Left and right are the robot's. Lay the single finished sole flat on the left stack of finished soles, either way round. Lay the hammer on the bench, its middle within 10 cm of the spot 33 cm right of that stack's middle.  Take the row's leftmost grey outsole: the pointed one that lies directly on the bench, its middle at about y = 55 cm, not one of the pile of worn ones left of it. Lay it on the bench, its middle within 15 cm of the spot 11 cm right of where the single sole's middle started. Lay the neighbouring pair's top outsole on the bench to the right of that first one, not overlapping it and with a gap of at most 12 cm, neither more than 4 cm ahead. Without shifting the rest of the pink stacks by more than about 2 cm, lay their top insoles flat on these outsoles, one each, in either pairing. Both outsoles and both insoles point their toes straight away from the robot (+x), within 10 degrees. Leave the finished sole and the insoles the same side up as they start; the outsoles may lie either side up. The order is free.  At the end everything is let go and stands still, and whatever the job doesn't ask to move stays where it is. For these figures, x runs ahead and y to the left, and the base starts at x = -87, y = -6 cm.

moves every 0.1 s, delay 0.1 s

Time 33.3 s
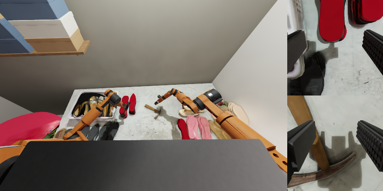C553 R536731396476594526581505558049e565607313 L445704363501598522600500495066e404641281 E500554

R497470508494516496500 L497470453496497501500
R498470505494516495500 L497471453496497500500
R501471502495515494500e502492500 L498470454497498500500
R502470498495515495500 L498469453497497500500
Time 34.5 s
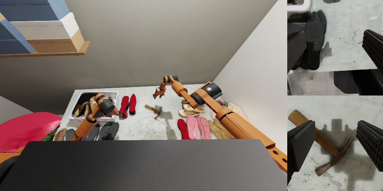C553 R539710400494598518597501523049e566598317 L447683335500599514600500500066e409643271 E500554

Re494499498
Re494500497
Re495500497
Re495499498
Re495499498
Re495500498
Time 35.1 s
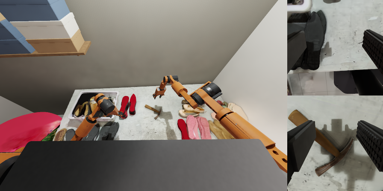C553 R539710400494598518597501524049e566598317 L447683335500599514600500500066e409643271 E500554

Re495500498
Re495499498
Re495499498
Re495499498
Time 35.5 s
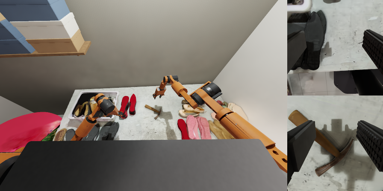C553 R539710400494598519597501524049e566598317 L447683335500599514600500500066e409643271 E500554

Re495499498
L497505498499501500500e497500498
L487521493497503499500e486504487
L473541485495506499500e471507473
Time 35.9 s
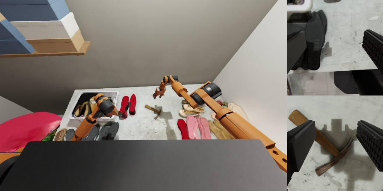C553 R539710400494598518597501524049e566598317 L446685334500599513600500499066e407644269 E500554

L459557475494508498500e459507460
L446565467494510498500e450505450
L432567461495510498500e444498444
L422562457497509499500e441490441
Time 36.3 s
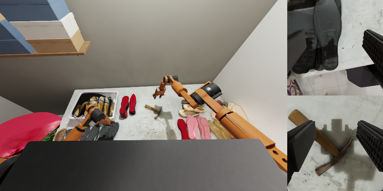C553 R539710400494598518597501524049e566598317 L426710323505600505599496485066e390646252 E500554

L416553458499509500500e442483443
L415541461501509501500e446477449
L418527467503508502500e452473456
L429516474503507503500e462474465
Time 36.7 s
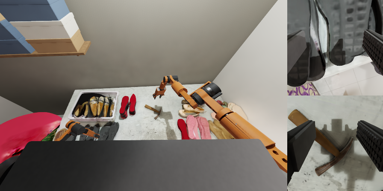C553 R539710400494598518597501524049e566598317 L392730307505600504595496470066e367639231 E500554

L447509483503506503500e473479477
L468504490502504502500e483486487
L488501495e494494495
L497499499
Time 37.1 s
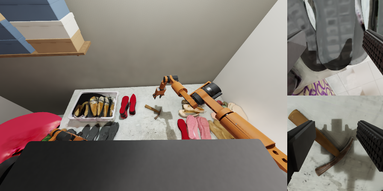C553 R539710400494598518597501524049e566598317 L372734301502600508593501463066e356631221 E500554

hold
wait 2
R497502497e503505498
R491507490499499502500e504511495
R482512480497497504500e506515492
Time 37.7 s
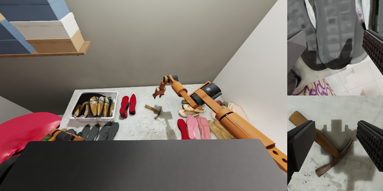C553 R538710400493598519597502524049e567600316 L372734301503600508593501463066e356631221 E500554

R476517471495496505500e507522488
R474519466495495507500e511528484
R473519462496495509500e511534477 L501502500
R483519461496497508500e511537470
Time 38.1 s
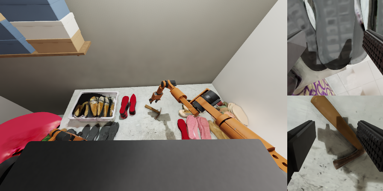C553 R526717387483598512594513531049e570610310 L372733301503600508593501462066e356631221 E500554

R491516463496500509500e513537468
R503514465497502507500e515538463
R520514467498504506500e517538458
R537514469498506504500e518536455
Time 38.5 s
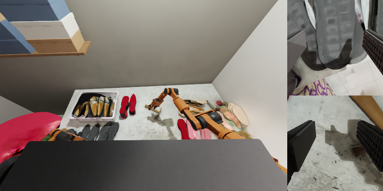C553 R524723372471595507592525530049e576626295 L372733301503600508593501462066e356631221 E500554

R555514470499509501500e519532452
R570515469499511498500e520529449
R585517463498512495500e520525449
R594514457498513493500e519521447
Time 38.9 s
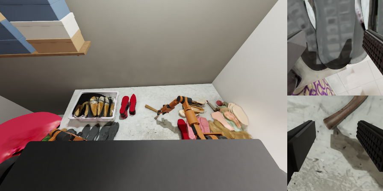C553 R549728359472595510595526517049e584640275 L372733301503600508593501462066e356631221 E500554

R598511451497513491500e518517448
R597507450497512489500e517512453
R591504448497512489500e516509456
R580500451497510490500e514506462
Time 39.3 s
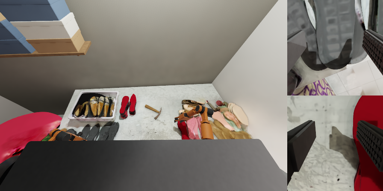C553 R590731340487599511599513497049e592646255 L372733301503600508593501462066e356631221 E500554

R566497457497508491500e511503471
R548497466497506493500e508501478
R527498480498503496500e505501488
R509500493e502500495
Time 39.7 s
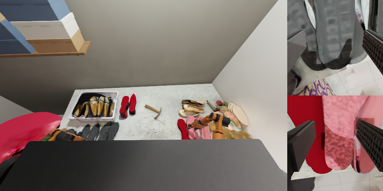C553 R616731323500600507599501486049e596648243 L372733301503600508593501462066e356631221 E500554

hold
hold
hold
hold
R499503498500500500514 L500504500500500500506
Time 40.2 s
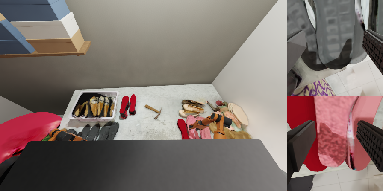C553 R617730322501600507599500486049e597648242 L372733301503600508593501462066e356631221 E500554

R498505497500500500514 L500508500500500500506
R499505498500500500510 L500508500500500500505
R499505497 L500507500
R499505497 L500507500
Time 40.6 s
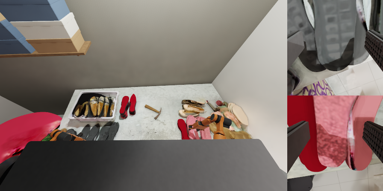C553 R617732322501600507599500486062e596648242 L372736301503600508593500463069e357631221 E500554

R498505498 L500506500
R499504498 L500505500
R499504498 L500505500
R499504498 L500505500
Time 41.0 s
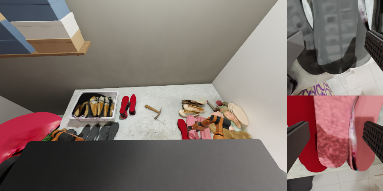C553 R617733321501600507599500486062e596648241 L372739301503600508593500463069e357632221 E500554

R499504498 L501505500
R499504498 L501504500
R499503499 L500504500
R499503499 L500505500
